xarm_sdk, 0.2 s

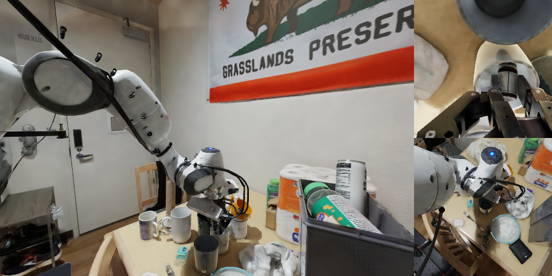R 678 -7 86, 18 6 -98, -25 97 1, 27. Camera 248 -463 534, 62 77 -12, 78 -63 0
arm.set_servo_cartesian([677.6, -6.7, 86.0, 179.5, 10.8, -165.6])
arm.set_gripper_position(255)

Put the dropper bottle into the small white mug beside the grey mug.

arm.set_servo_cartesian([685.4, -6.6, 74.5, 180.0, 12.0, -165.1])
arm.set_gripper_position(2)
